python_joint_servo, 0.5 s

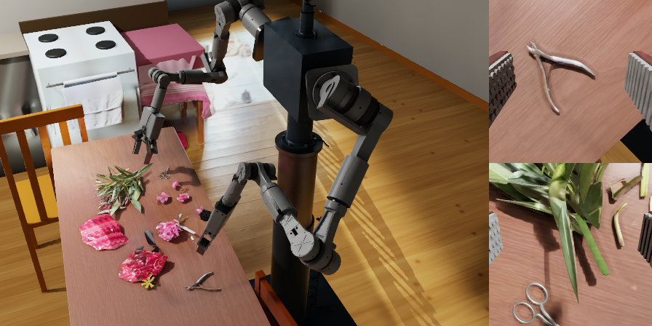R joints -98 77 102 -117 35 82 -1, 478 -397 98, 39 11 -91, 29 -96 1, 77. L joints 51 67 -28 -120 -33 77 -47, 400 217 159, 27 -26 -92, -70 -72 0, 65. Torso joints 309. Base. Camera 713 1366 1261, -29 -77 -56, -94 35 0
right.servo_j([-1.710, 1.339, 1.772, -2.033, 0.611, 1.437, -0.025])
right.gripper.move(0.077)
left.servo_j([0.891, 1.161, -0.485, -2.090, -0.571, 1.349, -0.821])
left.gripper.move(0.065)
torso.move(0.309)
base.move(0.000, 0.000, 0.000)

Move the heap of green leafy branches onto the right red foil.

right.servo_j([-1.666, 1.338, 1.744, -1.997, 0.591, 1.444, 0.015])
right.gripper.move(0.081)
left.gripper.move(0.066)
base.move(0.000, 0.000, 0.001)
